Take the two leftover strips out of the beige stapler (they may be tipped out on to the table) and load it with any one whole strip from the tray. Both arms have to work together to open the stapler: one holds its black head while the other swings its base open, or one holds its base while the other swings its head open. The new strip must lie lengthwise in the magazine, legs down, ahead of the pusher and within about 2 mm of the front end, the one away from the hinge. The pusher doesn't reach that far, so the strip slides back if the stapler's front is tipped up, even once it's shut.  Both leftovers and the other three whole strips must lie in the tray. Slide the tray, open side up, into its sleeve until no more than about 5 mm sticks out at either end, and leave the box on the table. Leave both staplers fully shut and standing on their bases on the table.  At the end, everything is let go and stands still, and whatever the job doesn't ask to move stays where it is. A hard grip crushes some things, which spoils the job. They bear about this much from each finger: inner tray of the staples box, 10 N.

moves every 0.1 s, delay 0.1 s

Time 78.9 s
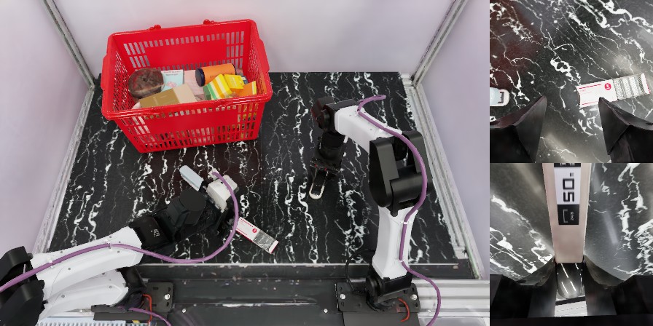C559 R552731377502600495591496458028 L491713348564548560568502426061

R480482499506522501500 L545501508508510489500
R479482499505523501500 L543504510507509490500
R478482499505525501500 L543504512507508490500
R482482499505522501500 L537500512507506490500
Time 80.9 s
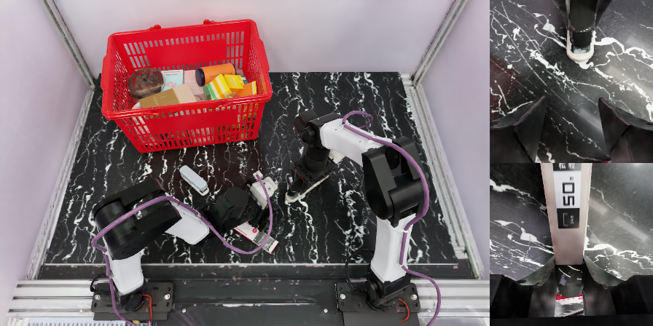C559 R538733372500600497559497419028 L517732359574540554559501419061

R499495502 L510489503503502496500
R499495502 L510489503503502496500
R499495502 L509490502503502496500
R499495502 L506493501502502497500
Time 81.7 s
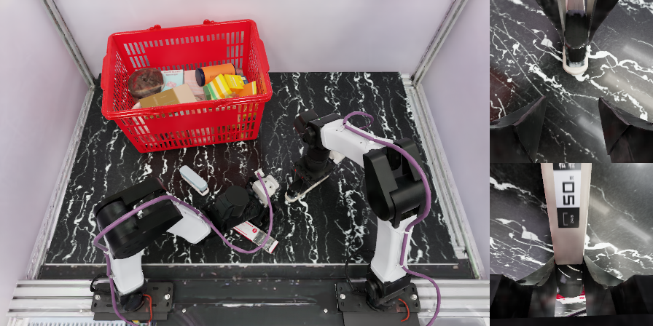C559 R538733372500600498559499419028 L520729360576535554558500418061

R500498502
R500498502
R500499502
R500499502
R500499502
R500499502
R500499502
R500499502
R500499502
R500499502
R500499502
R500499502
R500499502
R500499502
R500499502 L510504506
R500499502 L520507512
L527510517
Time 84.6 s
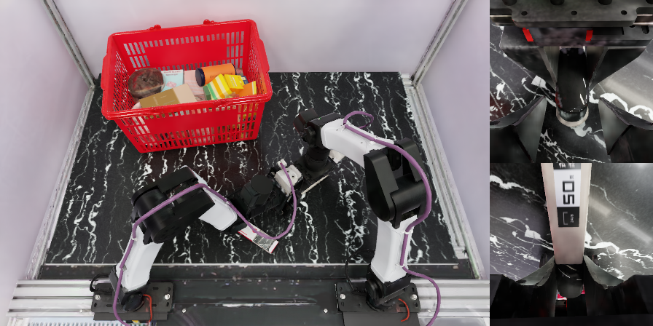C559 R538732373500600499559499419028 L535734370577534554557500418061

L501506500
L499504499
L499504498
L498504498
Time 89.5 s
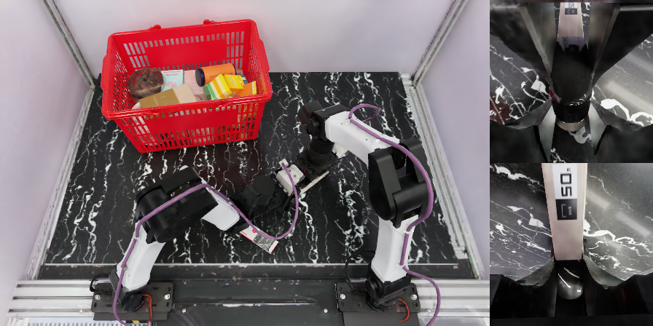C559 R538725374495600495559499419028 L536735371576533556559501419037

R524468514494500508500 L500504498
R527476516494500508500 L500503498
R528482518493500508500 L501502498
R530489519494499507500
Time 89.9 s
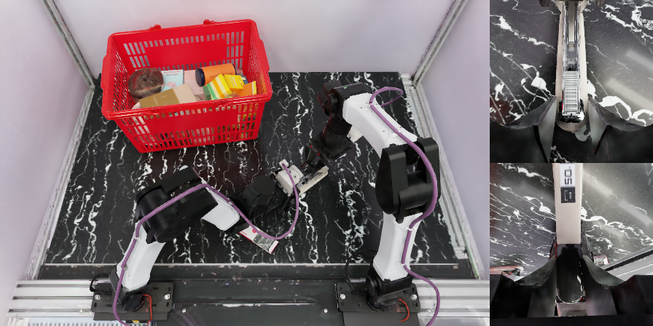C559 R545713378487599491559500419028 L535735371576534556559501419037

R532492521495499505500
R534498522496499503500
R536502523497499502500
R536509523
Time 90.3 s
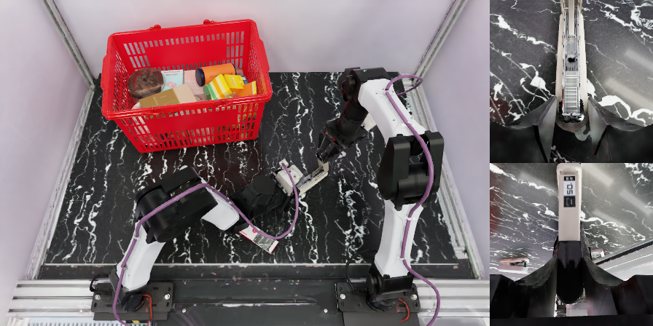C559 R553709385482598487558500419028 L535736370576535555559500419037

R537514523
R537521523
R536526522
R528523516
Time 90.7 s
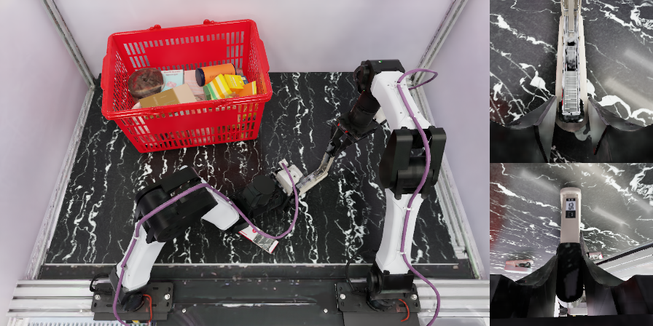C559 R561710391480597486558501419028 L535736370576535555558500419037

R526527515501498496500
R523529513502498494500
R524532514503498492500
R523532514502498492500
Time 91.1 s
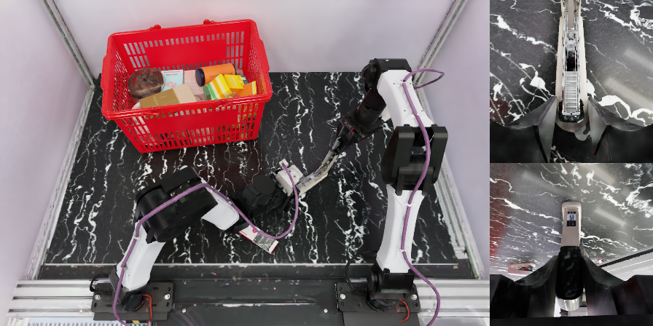C559 R565711394479597487558502418028 L535736370576535555558500419037

R524535514503498492500
R523537513502498492500
R522538512502498492500
R519538511502498492500
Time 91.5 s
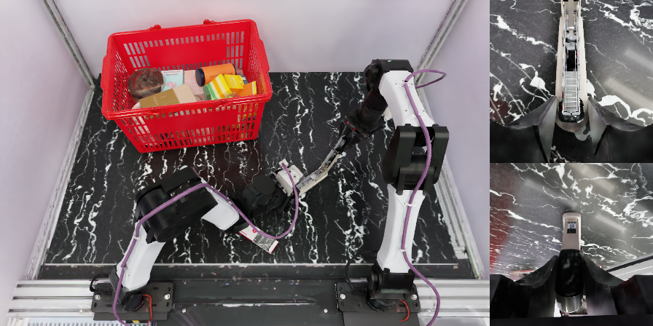C559 R568713396483598490557502418028 L535736370576535555558501419037

R517538510501498493500
R515537509501497494500
R512535507500497495500
R511534505499497496500
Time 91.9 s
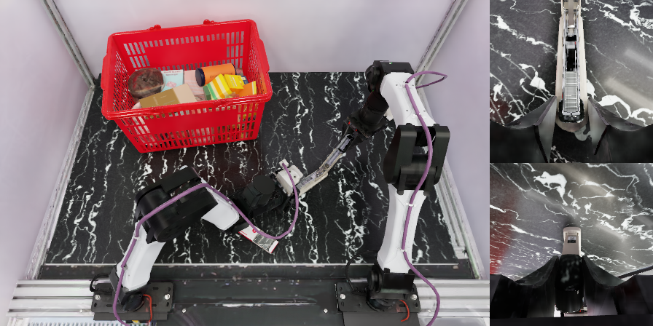C559 R571716398487599493557502418028 L535736370576535555558501418037

R509532504499497496500
R507530503498497497500
R506528502498497498500
R505527501498497499500
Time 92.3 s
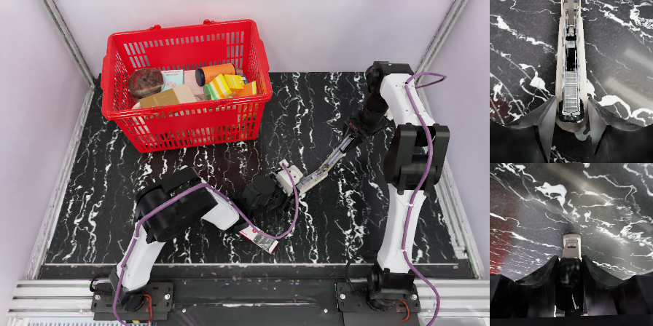C559 R573718399489599495557502418028 L535736370576535555558501418037

R505527501498497499500
R504525500497498499500
R502522498496498500500
R500518497496498500500
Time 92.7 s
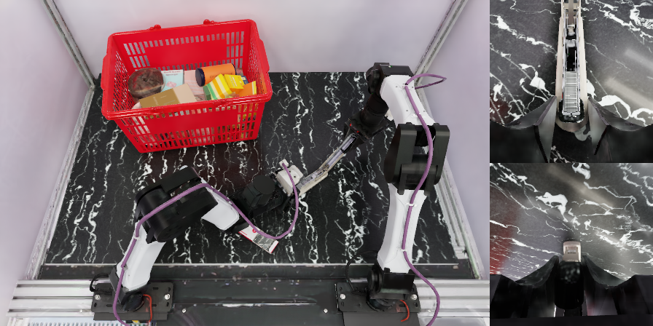C559 R574720400491600496558502418028 L535736370576535555558501418037

R498513495496499501500
R496508493496499501500
R496505492496499501500
R495503491496499502500
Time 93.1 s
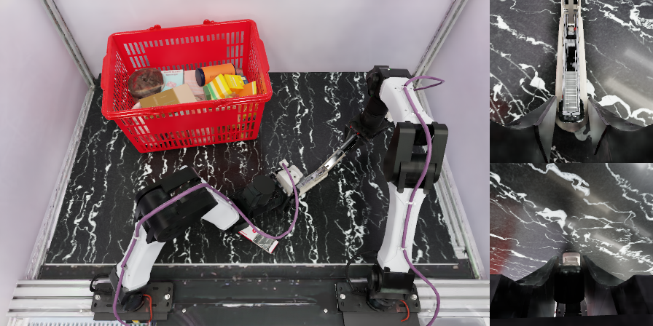C559 R576724401493600496558501419028 L535736370576535555558501418037

R495502492496500502500
R494501492496500502500
R494500492496500502500
R494499492496500502500
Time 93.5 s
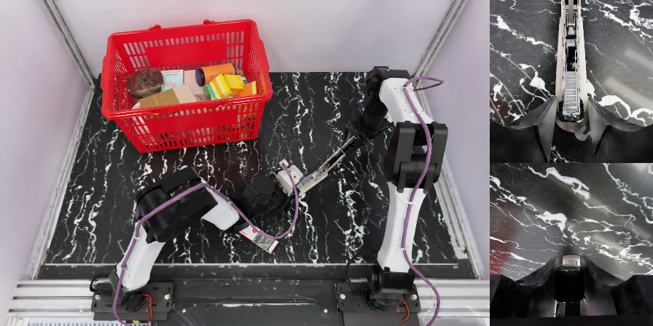C559 R576725402494600497558501419028 L535736370576535555558501418037

R494499492496500503500
R494499492496499503500
R494499492496499503528
R494499492496500502528
R495498492496500502523
R499494494
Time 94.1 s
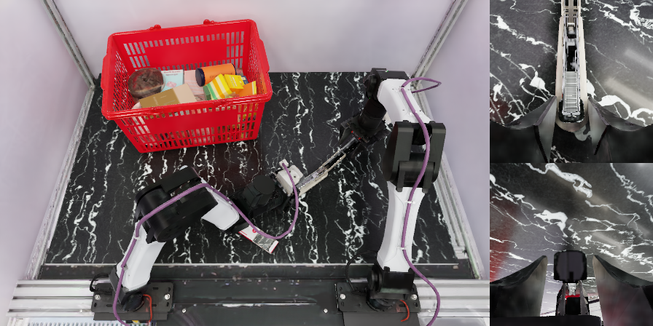C559 R575726401491599494559500419054 L535736370576535555558501419037

R503492497
R504493500
R504494502
R501479502506500494500
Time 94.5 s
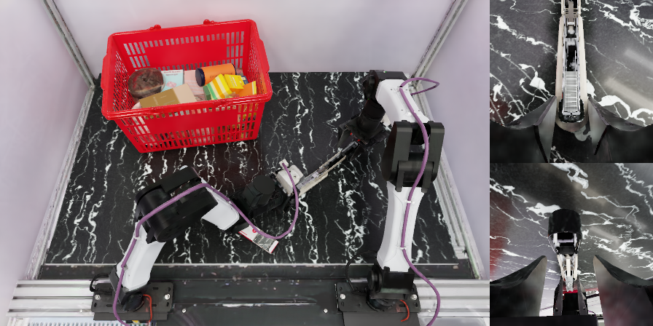C559 R574726399490599490559498419055 L535736370576535555558501418037

R500464502510500489500
R499456502512500487500
R496446499515498485500
R495445496516496484500
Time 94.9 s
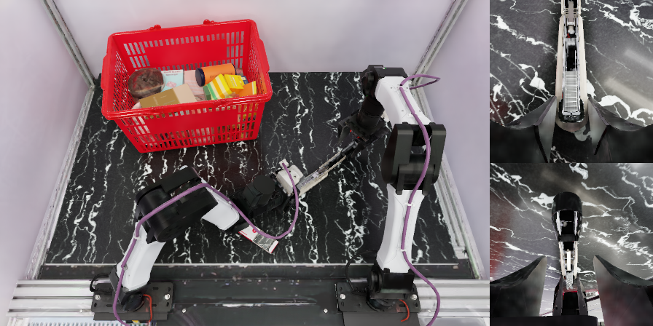C559 R573719399496600496560499420055 L535736370576535555558501419037

R498455495513497485500
R496458493513493486500
R495459492514490487500
R498469494511491489500
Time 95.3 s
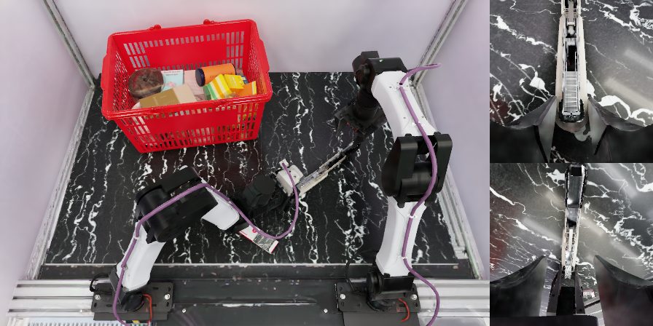C559 R569706397507599509566503425055 L536736370576535555558501419037

R494466493513487490500
R493464494514484490500
R490462492515480489500 L502484499501500499490
R487456493518478489500 L504469498
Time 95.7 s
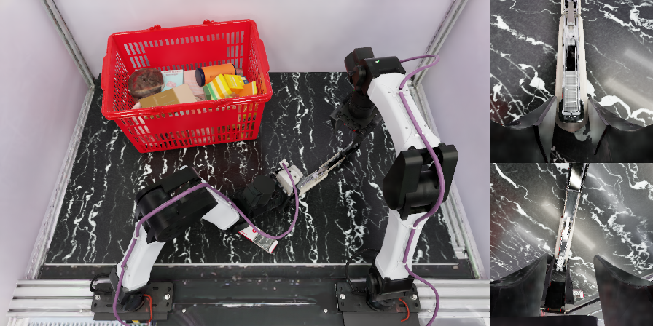C559 R565697392512597519575503434055 L536736370576535555558500419037

R486454494519477490500 L516455493505501493490
R487455496520477490500 L527442488510503487490
R487456498520478490500 L539429487515503478490
R493469503515484492500 L535430496515502478490
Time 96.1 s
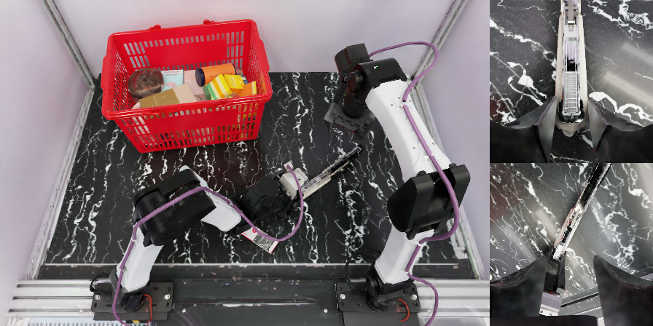C559 R559684387512593535588506454055 L538735365577538551555501416037

R498481508511491494500 L527430508515499478490
R503491512508497496500 L519430520514496477490
R504494514507499497500 L516430525514495477490
R503494514507500497500 L516430526514495478490
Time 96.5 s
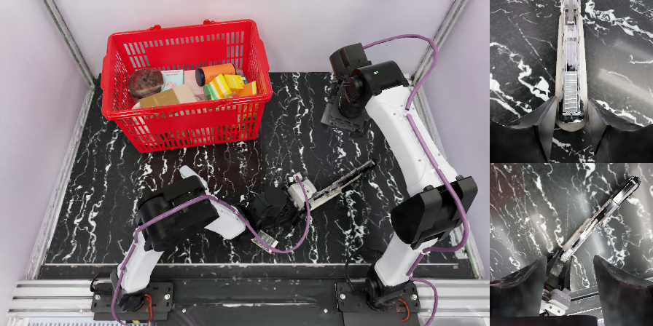C559 R557679384511591541593505464055 L542735359580538546550501413037

R503494514507500498500 L516431526514495478490
R502494513507501498500 L516432525514495478490
R495483506509494497500 L528420515517497472490
R494485502508494498500 L527426509516499474490
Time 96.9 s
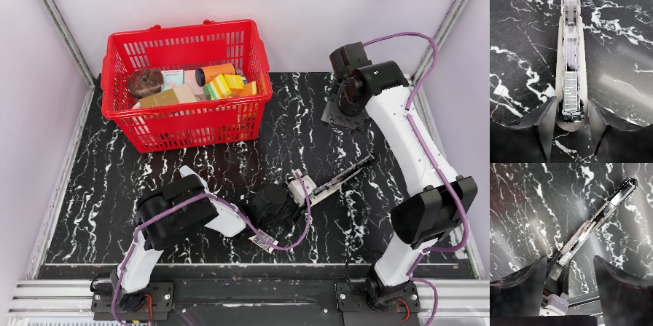C559 R557679387513589545594504465055 L543732362580535549552501415037

R489474495509488496500 L525434504533505489490
R484465490512484496500 L518446501550509506490
R481458486513480494500 L514457498564511521490
R479453485515478494500 L512463497572513529490
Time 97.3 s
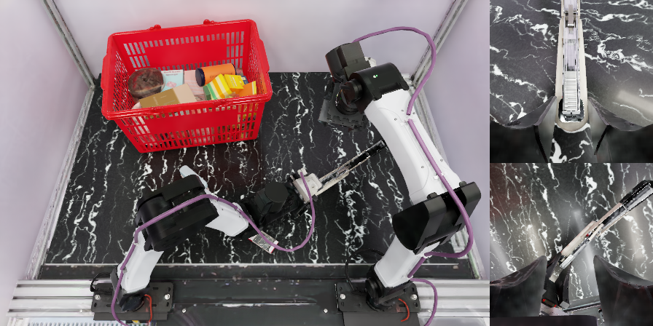C559 R554674386511584552597502476055 L546724365581523554549522416037

R486463490512484496500 L510465499576513532490
R494475496508490498500 L508469502578512534490
R499487500504496499500 L506473503579511535490
R500492502 L506474502579511536490
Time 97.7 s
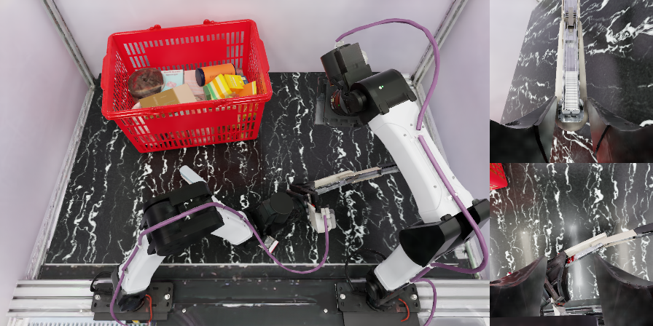C559 R549665382505578562600499492055 L547721365583521552515581444037

R499493502 L507472500579512536490
R499493502 L507469497579512535490
R499495502 L507468496560510522490
R499498501 L506469494541507510490
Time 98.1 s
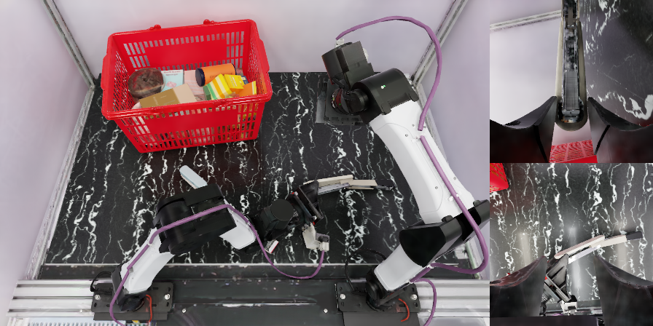C559 R550663382505577563600499493055 L548721366582521553472596506037

L503480494523504503490
R500502500 L502486493513503499490
R500503500 L501489494489500484490
R500503500 L501490494467497470490
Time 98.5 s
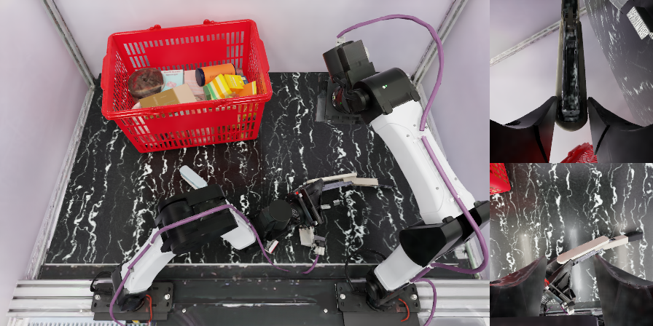C559 R549662383505577564600500493055 L549717366583517554464589528037

R500503500 L501490496448494458490
R500503500 L501488495437493451490
R500502500 L503482495432492447490
L504473495430491444490
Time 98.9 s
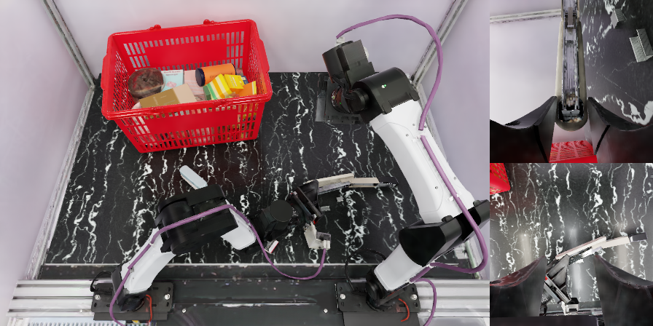C559 R549663383505577564600499493055 L548723366582520553487598485037

L506465495429491442490
L508463495428491440490
L507466497427491440490
L507470497426491441490
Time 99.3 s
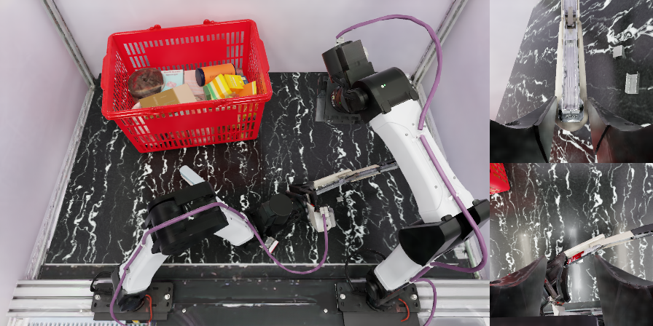C559 R549663383505577564600499493055 L547722365582518554530567432037

L499482499442492457490
L490492500458494474490
L488493500474497486490
L483500501483498495490
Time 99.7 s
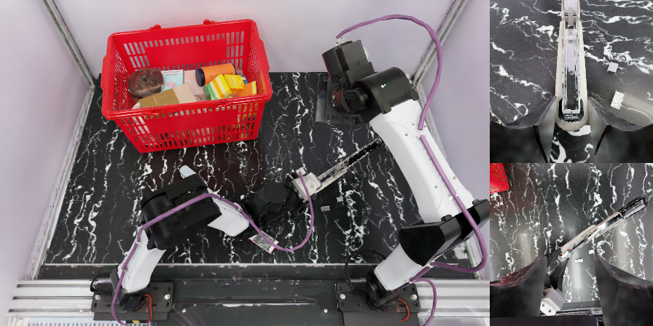C559 R550663383505577563600499493055 L545725368580522556555513417037

L481504500488499499490
L481507499490500501490
L487500498493501500490
L492497498496501498490
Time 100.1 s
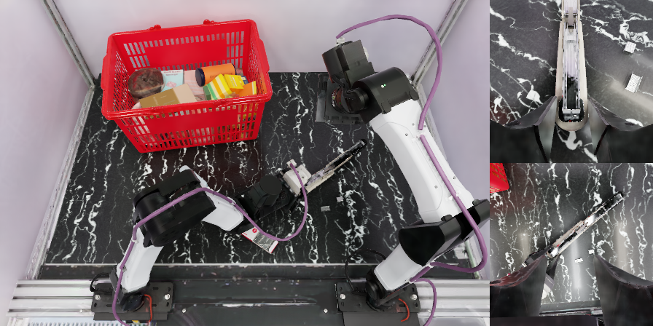C559 R550663383505577563600499493055 L538732370575534556558505419037

L496493497498502496490
L496497497498502496490
L495500497498501497490
L496500496498501497490
